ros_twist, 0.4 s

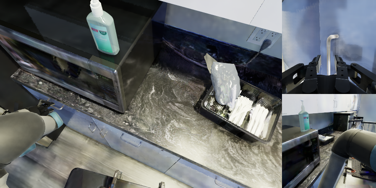R 461 558 67, 69 -14 -71, 70 -14 70, 30. Camera 158 -32 984, 48 11 -87, 23 -97 0

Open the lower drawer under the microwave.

twist: {linear: {x: 0.004, y: -0.002, z: -0.004}, angular: {x: 0.00, y: 0.00, z: 0.00}}
gripper: {position: 0.027}
